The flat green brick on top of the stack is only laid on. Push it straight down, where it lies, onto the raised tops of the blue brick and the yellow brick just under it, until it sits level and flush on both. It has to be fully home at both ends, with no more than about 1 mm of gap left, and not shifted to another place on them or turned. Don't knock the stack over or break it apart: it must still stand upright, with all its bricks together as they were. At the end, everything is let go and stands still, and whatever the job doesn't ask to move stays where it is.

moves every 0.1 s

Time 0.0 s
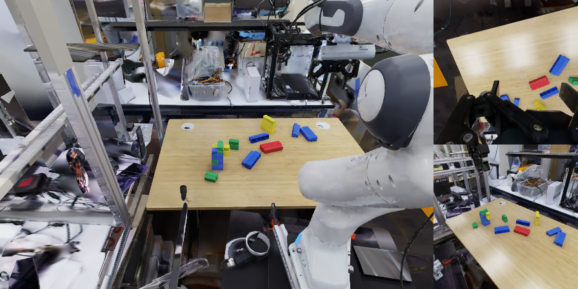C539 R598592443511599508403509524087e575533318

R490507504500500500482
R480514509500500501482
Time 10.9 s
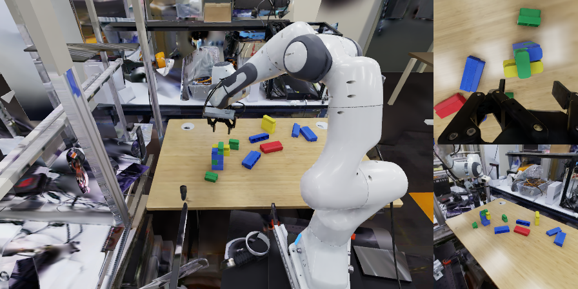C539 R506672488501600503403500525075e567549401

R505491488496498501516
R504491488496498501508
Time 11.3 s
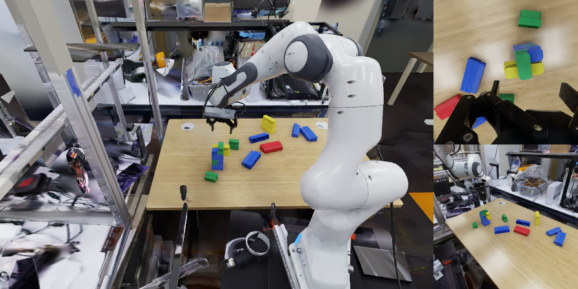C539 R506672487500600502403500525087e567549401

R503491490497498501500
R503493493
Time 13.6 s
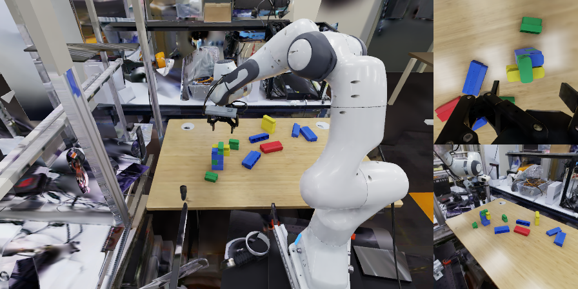C539 R507670485500600499403500524087e568547399

done
